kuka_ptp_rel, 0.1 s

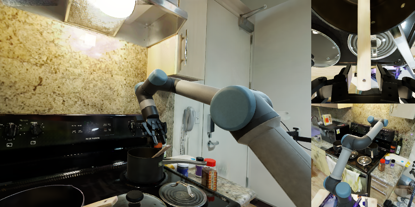R joints -177 -48 32 -39 -88 3, 597 176 252, -57 0 -82, 0 -100 0, 36. Camera 61 598 400, 80 -59 2, -59 -80 4

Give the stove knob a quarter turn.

GRIP(36.5)
